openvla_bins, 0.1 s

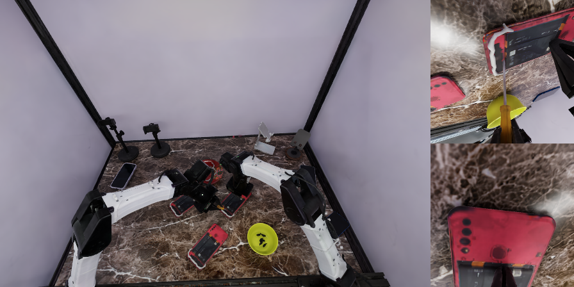R 110 239 873, 7 70 71, 82 36 -44, 0. L 17 252 757, 65 59 48, 60 -79 15, 11. Camera 826, -3 -68 -73

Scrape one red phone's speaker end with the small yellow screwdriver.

128 128 128 128 128 128 0 127 129 126 128 129 127 0
